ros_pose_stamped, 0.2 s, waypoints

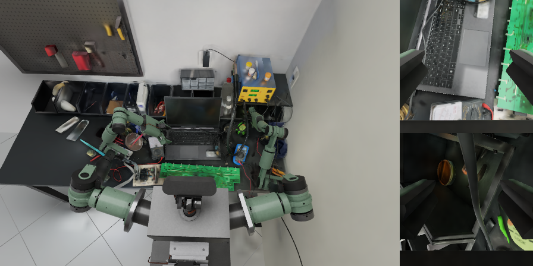R 635 -360 116, 74 6 -67, -63 -26 -73, 59. L 405 141 226, 12 -58 -81, -98 -18 -1, 73. Camera -185 -22 1294, 50 0 -87, 3 -100 2
right_pose: {position: {x: 0.6352, y: -0.3599, z: 0.1161}, orientation: {x: -0.734, y: 0.544, z: -0.305, w: 0.269}}
right_gripper: {position: 0.0589}
left_pose: {position: {x: 0.4051, y: 0.1409, z: 0.2260}, orientation: {x: 0.729, y: -0.611, z: 0.241, w: 0.193}}
left_gripper: {position: 0.0732}

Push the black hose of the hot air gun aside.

right_pose: {position: {x: 0.6360, y: -0.3639, z: 0.1177}, orientation: {x: -0.733, y: 0.544, z: -0.307, w: 0.269}}
right_gripper: {position: 0.0598}
left_pose: {position: {x: 0.4074, y: 0.1405, z: 0.2261}, orientation: {x: 0.731, y: -0.610, z: 0.241, w: 0.191}}
left_gripper: {position: 0.0751}
